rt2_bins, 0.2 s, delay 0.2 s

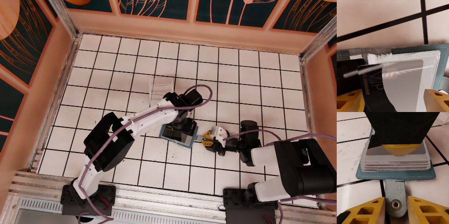R 224 -142 16, 26 86 -44, 95 -30 -3, 20. L 261 -49 23, -7 -19 -98, -32 -93 21, 56. Camera 17 12 868, 36 0 -93, 2 -100 1

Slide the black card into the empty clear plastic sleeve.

0 128 128 128 128 128 128 208 129 128 128 128 128 128 110
